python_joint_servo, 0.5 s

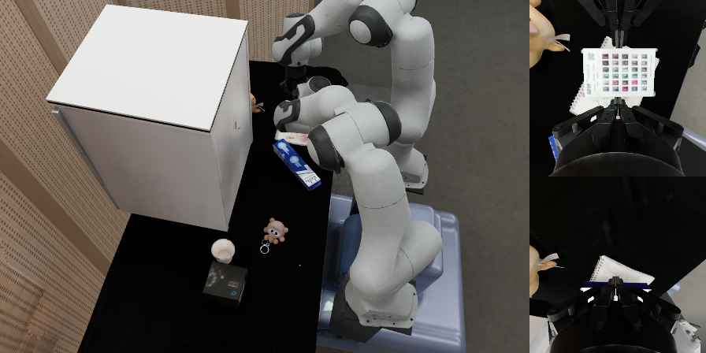R joints -7 17 -22 -135 24 133 -32, 394 -445 54, -13 29 -95, -88 -47 -2, 1. L joints -41 36 -17 -114 28 164 -62, 337 -330 46, 14 -25 -96, -88 -47 0, 1. Camera 219 681 1317, 14 -50 -85, -97 -26 0
right.servo_j([-0.124, 0.300, -0.391, -2.353, 0.415, 2.313, -0.559])
right.gripper.move(0.001)
left.servo_j([-0.714, 0.628, -0.295, -1.986, 0.486, 2.855, -1.084])
left.gripper.move(0.001)

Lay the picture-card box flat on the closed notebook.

right.servo_j([-0.131, 0.371, -0.373, -2.320, 0.445, 2.316, -0.559])
right.gripper.move(0.000)
left.servo_j([-0.745, 0.648, -0.251, -1.996, 0.502, 2.952, -1.101])
left.gripper.move(0.000)
